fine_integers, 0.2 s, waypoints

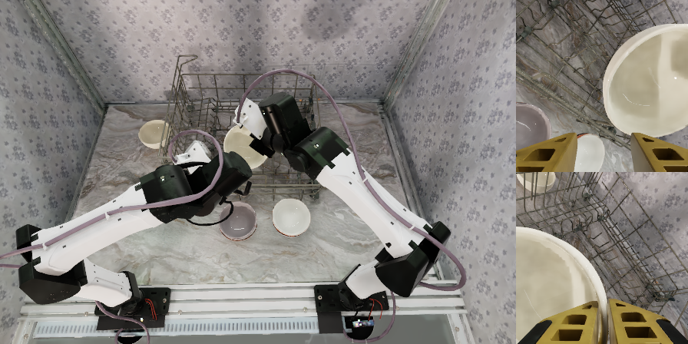R 346 -54 333, 73 37 -58, 66 -59 46, 6. L 241 18 304, 73 -19 -66, 40 -67 63, 34. Camera -119 -48 902, 51 0 -86, -2 -100 -1
34634,-5420,33338,23540,13960,14068,608,24071,1826,30440,23260,9050,9126,3391

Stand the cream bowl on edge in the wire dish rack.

39513,-4597,32725,21248,14837,14355,0,21630,3623,28263,24431,9734,7785,3400
